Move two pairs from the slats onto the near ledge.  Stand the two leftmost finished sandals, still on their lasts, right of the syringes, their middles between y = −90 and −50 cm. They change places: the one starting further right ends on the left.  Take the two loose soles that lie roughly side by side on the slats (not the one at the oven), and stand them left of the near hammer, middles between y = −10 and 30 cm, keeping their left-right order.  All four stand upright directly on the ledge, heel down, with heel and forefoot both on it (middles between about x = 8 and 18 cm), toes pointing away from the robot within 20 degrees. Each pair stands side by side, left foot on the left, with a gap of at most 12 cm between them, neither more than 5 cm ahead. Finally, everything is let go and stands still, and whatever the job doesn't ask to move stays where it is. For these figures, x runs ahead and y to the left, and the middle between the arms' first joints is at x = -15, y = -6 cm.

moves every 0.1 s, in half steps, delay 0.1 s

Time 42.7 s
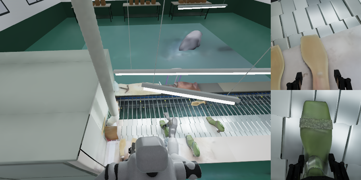C547 R585830400494596526598501519047e573767306 L490817336512570570598504479065e416754249

R554500505499510498460
R556502504499510498460
R553502507500508500460
R557502506498510501490
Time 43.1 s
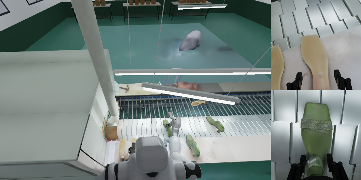C547 R596829402496596527599500513043e577766309 L490817336512570570598504479065e416754249

R556502504498510501490
R556504504500510500490
R554504505499508498490
R556504502497508499490
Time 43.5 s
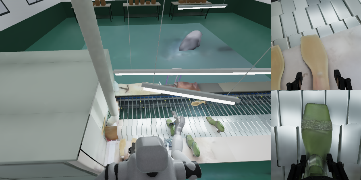C547 R605829404497596527600501508042e581764312 L490817336512570570598504479065e416754249

R556504502498510501490
R558504502498510501490
R556504502497508499490
R554504503497508499490
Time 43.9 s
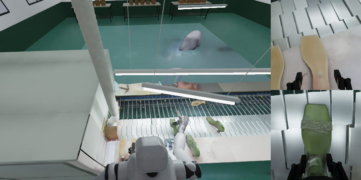C547 R616829406499596527600501502041e585761316 L490817336512570570598504479065e416754249

R534506499498506501490
R528506497498506501490e497488516
R529506499e498486518
R519506500499506503490
